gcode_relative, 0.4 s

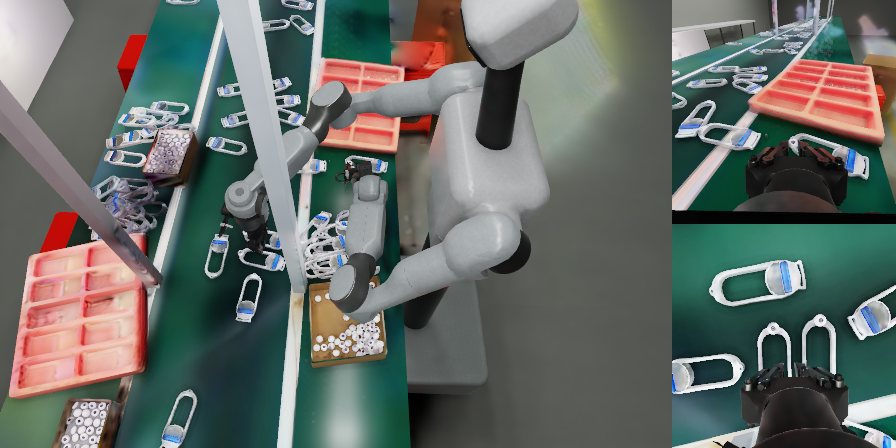R 558 1 16, -1 0 -100, -20 -98 0, 20. L 284 -328 56, 22 -81 -54, -96 -26 0, 17. Camera 306 632 1272, 1 -51 -86, -100 -3 0

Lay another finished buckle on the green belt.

T1 G91 G1 X-0.6 Y0.3 Z32.7 A0.0 B0.0 C0.0 S20.5
T2 G91 G1 X0.0 Y0.0 Z0.0 A0.0 B0.0 C0.0 S3.0
